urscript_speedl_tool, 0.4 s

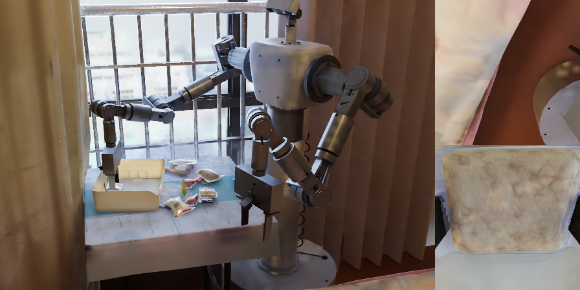R -413 833 1795, 1 100 0, -2 0 100, 70. L 112 724 1272, -3 100 0, -57 -2 82, 94. Camera 860, 0 34 94, 100 0 0

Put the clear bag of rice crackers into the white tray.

speedl(in_tool([-0.004, 0.001, 0.005, 0.00, 0.00, 0.01]), a=5) # right
rq_move(25) # right
speedl(in_tool([0.000, 0.000, 0.000, 0.00, 0.00, 0.00]), a=5) # left
rq_move(0) # left
